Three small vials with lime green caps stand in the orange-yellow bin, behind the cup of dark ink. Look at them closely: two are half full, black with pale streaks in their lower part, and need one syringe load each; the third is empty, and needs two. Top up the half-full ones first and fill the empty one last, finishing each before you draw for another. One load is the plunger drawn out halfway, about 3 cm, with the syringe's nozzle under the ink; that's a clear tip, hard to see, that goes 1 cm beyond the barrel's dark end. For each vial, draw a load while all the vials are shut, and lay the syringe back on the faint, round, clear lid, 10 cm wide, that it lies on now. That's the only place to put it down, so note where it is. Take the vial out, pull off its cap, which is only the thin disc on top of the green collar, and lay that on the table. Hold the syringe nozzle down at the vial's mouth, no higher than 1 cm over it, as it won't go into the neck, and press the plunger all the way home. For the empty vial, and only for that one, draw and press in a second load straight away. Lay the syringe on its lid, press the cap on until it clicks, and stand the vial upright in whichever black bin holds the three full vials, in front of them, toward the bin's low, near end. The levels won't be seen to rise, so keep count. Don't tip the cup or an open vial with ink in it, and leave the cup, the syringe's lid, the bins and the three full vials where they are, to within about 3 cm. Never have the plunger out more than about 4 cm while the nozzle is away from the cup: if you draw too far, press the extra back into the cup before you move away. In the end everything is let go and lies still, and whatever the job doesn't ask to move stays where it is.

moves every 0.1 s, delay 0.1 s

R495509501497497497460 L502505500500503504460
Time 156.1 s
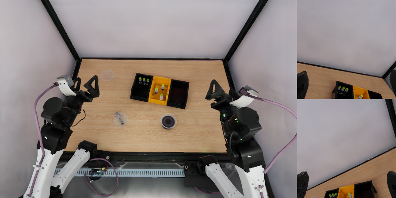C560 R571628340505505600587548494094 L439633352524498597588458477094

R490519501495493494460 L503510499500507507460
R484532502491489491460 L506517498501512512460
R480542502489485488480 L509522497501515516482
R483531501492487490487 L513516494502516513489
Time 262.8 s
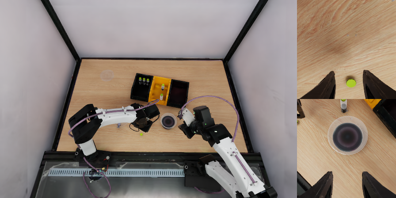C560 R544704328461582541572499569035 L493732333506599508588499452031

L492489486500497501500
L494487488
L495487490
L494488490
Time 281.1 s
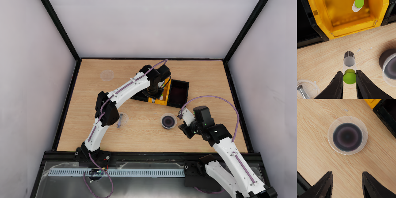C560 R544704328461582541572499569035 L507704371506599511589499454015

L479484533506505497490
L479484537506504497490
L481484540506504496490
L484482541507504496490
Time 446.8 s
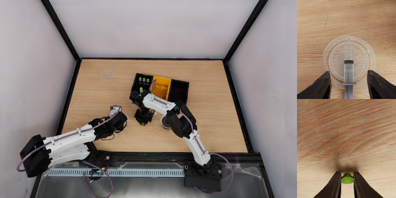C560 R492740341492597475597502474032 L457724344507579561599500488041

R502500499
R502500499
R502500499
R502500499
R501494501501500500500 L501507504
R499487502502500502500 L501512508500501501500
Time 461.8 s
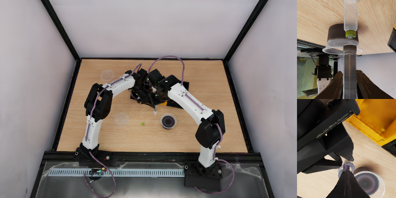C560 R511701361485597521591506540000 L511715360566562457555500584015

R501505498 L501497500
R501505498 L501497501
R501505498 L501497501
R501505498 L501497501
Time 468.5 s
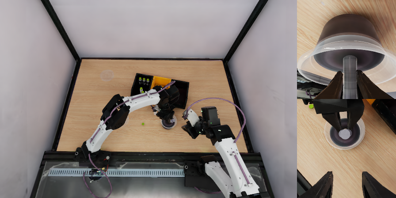C560 R549706327457581539571503570035 L532728342533590471565501576015

L501496500
R494503505 L501497500
R488505511 L500497500
R479508519 L500497500
R475508525 L500497500
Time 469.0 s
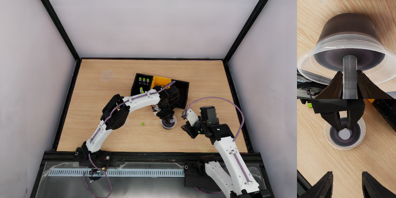C560 R546708328457583537571505571035 L532727342533590470565501576015

R480504523503502501500 L500497500
R484503523505503502500 L500497500
R486501521506503502500 L500497500
R485504519505502502500 L500497500
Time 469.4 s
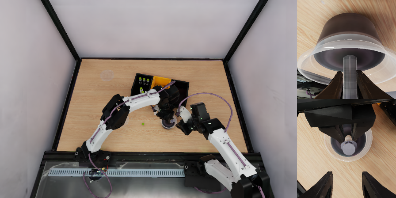C560 R542711333458584535571506570035 L533727342533590470565501576015

R488506515504501501500 L500497500
R491507512504501501500 L500497500
R494507509503501501500 L500498501
R494510507 L500498500
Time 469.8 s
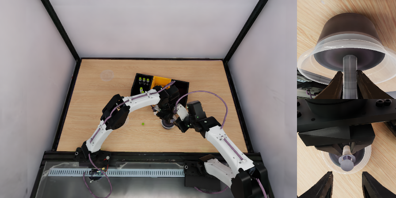C560 R538712337458583538572505570035 L533727342533590470565501576015

R495513504
R495515503
R495515501
R496513501
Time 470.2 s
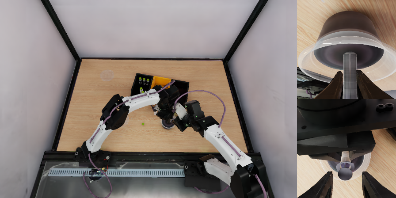C560 R537714339458582538572504569035 L533727342534589471565500576015

R497510500
R499508499
R499508498
R499508498
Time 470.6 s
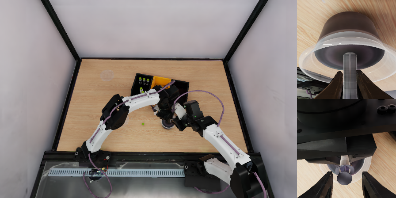C560 R537715339458582539572504569035 L532727342534589471565500576015

R499507498
R499503499
hold
hold
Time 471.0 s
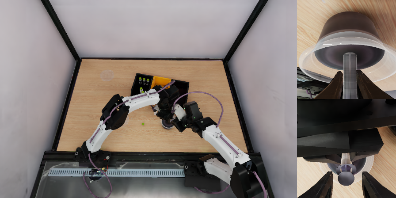C560 R536716339458582539572504570035 L532727342534589471565500576015

hold
hold
R501500499500500500465
R501501499500500500465
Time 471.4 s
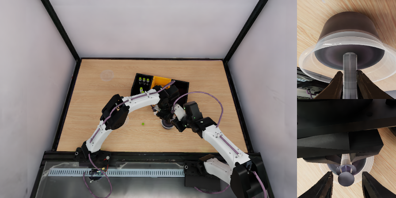C560 R536716339458582539572504570027 L532727342534589471565500576015

R501500500500500500481
R501500500500500500484
R501500500500500500484
R501500500500500500484
R501498499
R502496498
R502493497
R503490497
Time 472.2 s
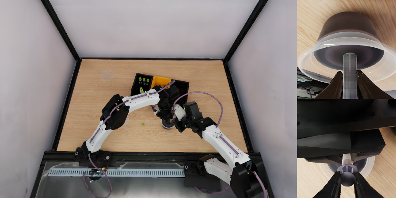C560 R536717338457582539572504570016 L533727342534589471565500576015

R504487496
R504485496 L500500502
R504482496 L499500503
R504479497 L499501504
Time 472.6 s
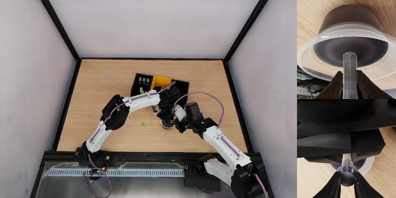C560 R537716337458583538572505569016 L534726340535589469566500575015

R504476498 L498501506
R504475498 L497501507503499502490
R503478499 L497502506503499502490
R501482500 L496502506503499502490
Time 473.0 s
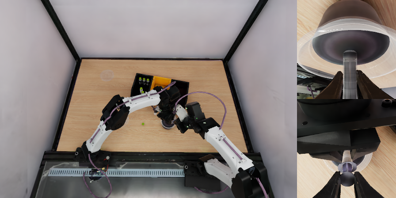C560 R538713336459583538572504569016 L534726340536588469566500575015

R500485500 L496503505502499502490
R500486501 L496503505502499502490
R500486501 L496503505502499502490
R500486501 L496503505
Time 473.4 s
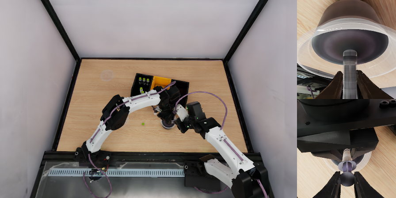C560 R539713336459583538572504569016 L534726340536588469566500575015

R499488501 L497502504
R499492500 L497502503
R498496500 L498503501
R498498500 L498503500
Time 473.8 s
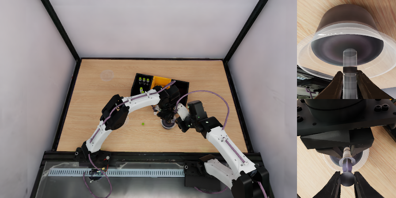C560 R539710336458582539572504570016 L534726341535589471565499576015

R498499500 L499503500
R498499500 L499503499
R498499500 L500502499
R498499500 L500502499
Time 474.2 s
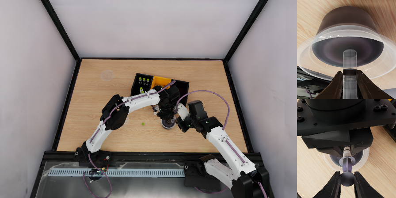C560 R539709336458582539572504570016 L533726341535589471565499576015

R498499500 L500502499
L500502499
L500502499
L501502499
hold
L501501499
R499498500 L501501499
R500496500
R500497500 L501501499
R500497500
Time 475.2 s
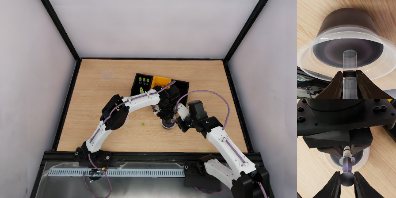C560 R539709336458582538572504570016 L533726342534590471565499576015

R500498500 L501501499
R500498500
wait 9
R499500501501500500520
R499500501501500500520
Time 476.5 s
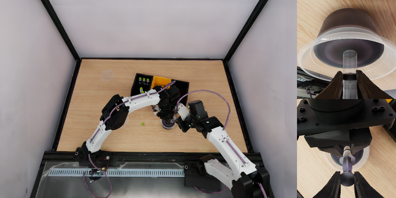C560 R539709336458582538572505570017 L533726342534590471565499576015

R499500501501500500518
R502504501 L502498497
R504508501499501497500 L502495496
R504508501499502497500 L502495496
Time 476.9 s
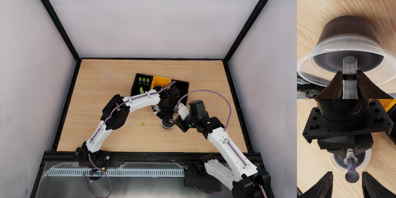C560 R538707336454580539570506571035 L532728342532590472565500576015

R505508502499502497500 L502495496
R506501499499501497500 L502495496
R509494496499501497500 L502495496
R514487489 L502495497
R520481483 L502496497
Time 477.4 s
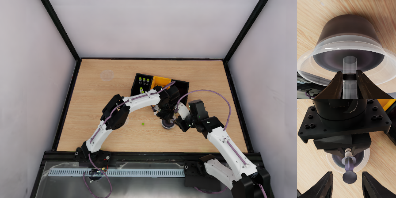C560 R539706336456581539571505570035 L533728342533590471565500576015

R528479475 L501496498
R531481467 L501496499
R527487466496497500500 L501496499
R515494472495496500500 L501483499
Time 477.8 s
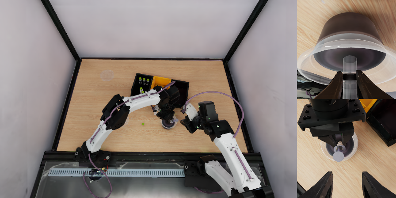C560 R548700332459580544574501567035 L533728342533590471565501576015

R503499479494494501500 L501469499
R497501484495494501500 L499454503499499496490
R496500489496496501500 L497443505497498493490
R497499491497497501500 L494451504496498493490
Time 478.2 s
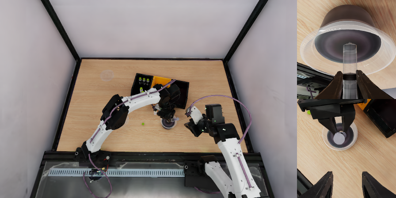C560 R551699328459581542573502568035 L533722342534589470565500576015

R489495498496498500465 L483457513493496490490
R481491505495500498465 L475464521491495486490
R481491508495501498482 L476472520491496487490
R481493513494506496500 L473480523491496486490
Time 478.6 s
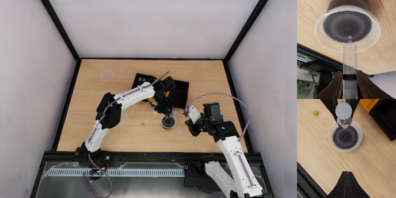C560 R547696328457582538570503572000 L529711345543583466561500579015

R484493516494510494500 L474486522492497485490
R481490518495511493500 L471491521491498484490
R476487521494511493500 L473491524492498483490
R477488523492513492500 L479489524494498482490
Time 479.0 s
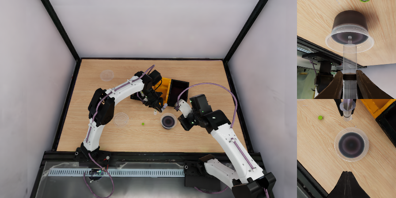C560 R538694332461586533570505571000 L518710352553575460556504583015

R478489522492513491500 L485489518495499483490
R477489521492513491500 L490493511497501487490
R479490518492513490500 L494496507499501491490
R481491517492512490500 L496500505500502494490
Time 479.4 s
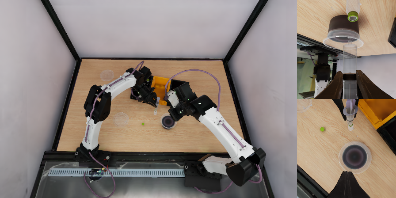C560 R527689340468590529574505567000 L513709359563565459553502585015

R491496511494510492500 L497502503500501496490
R496498507494510492500 L498501504500501497490
R499498503495509492500 L498501503
R495496505496507493500 L499500503
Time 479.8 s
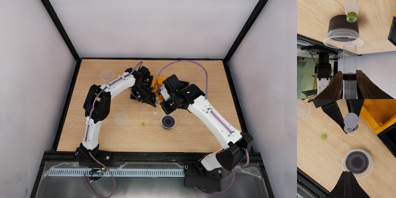C560 R520685346475594525579505561000 L512710359564564458555500584015

R494498505496506493500 L499500503
R498501503496506493500 L499500503
R500500502497506494500 L499500503
R501500501497506494500 L499501502
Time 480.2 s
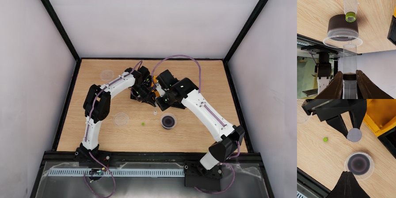C560 R517684348477595523580505560000 L512709359565563458555499584015

R501500501498505494500
R500500503498505494500
R501502502498504495500 L500502500
R503502500498504495500 L500502500
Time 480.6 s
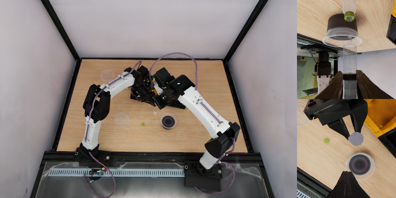C560 R515683349479595522581504558000 L512709360566563458555498584015

R505502499499504496500 L500502500
R506502498499504496500 L500502500
R506502499500503496500
R505502499500503496500
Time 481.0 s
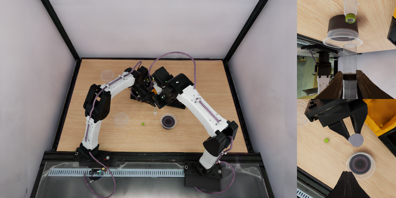C560 R514683349480596520582504558000 L511710360565563458555499584015

R505502499500503496500
R504502500500503497500
R503502500500502498500
R502501500
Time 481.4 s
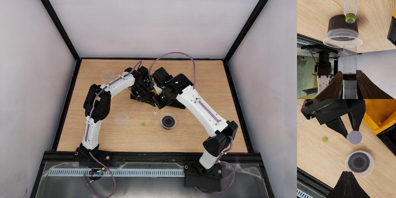C560 R515683349483596521583502556000 L512710360565563458555499584015

hold
hold
hold
hold
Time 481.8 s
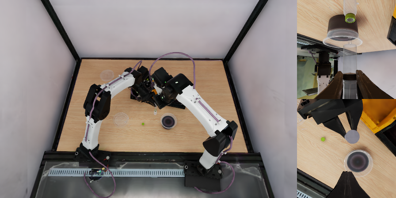C560 R516684349484596521583502555000 L512710360565563458555499584015

R497502506 L500502500
R495504511 L500504500
R492505518 L500507501
R492505520 L500509501
R493503518 L500511501
R496501515 L500512500
